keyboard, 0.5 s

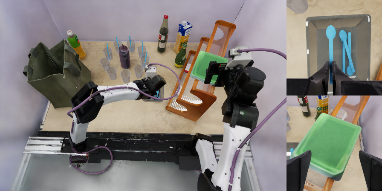R 311 522 391, 5 24 97, 100 -9 -3, 90. L 40 816 471, 9 68 73, 100 -7 -7, 5. Camera 890, 0 89 46, 100 0 0

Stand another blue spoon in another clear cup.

L> d1 r1 x5
